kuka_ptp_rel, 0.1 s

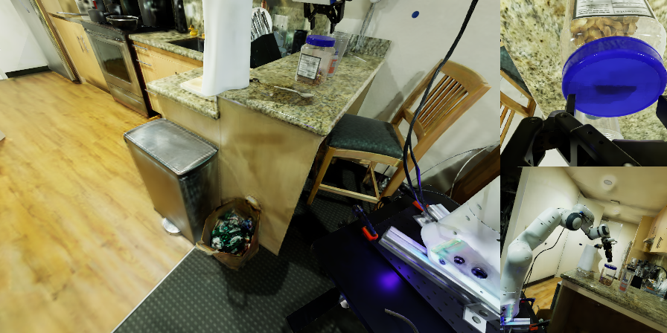R joints -10 26 20 -75 -38 105 84, 730 -42 199, 19 -46 -87, 92 38 0, 78. Camera 22 617 310, 65 -36 -67, -43 -90 7

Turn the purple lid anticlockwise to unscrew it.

PTP_REL {A1 -0.14, A2 0.21, A3 -0.13, A4 0.11, A5 -0.01, A6 0.22, A7 -0.19}
GRIP(78.5)
